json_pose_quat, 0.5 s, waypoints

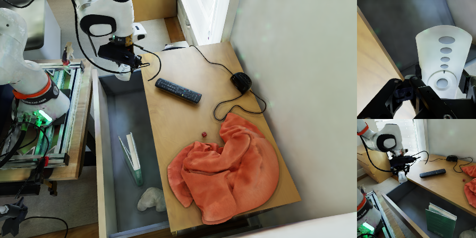R 303 145 62, -11 0 -99, -93 34 11, 51. Camera 479 -539 843, 4 47 -88, 100 -6 1
{"arm": {"position": [0.303, 0.145, 0.062], "rotation": [0.046, 0.573, -0.817, -0.032], "gripper": 0.051}}

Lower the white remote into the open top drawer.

{"arm": {"position": [0.256, 0.137, 0.011], "rotation": [0.058, 0.624, -0.779, -0.037], "gripper": 0.011}}
